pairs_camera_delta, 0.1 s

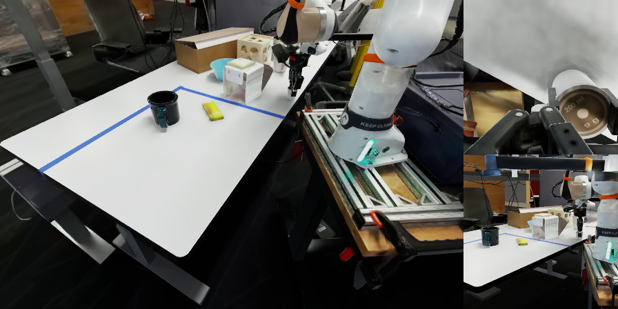R 260 -270 965, -1 75 66, -2 -66 75, 40. Camera 466, 1 -75 -66

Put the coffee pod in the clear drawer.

position x=+0 y=+0 z=+0 rotation rx=+0.0 ry=+0.1 rz=+0.0 grip=-40
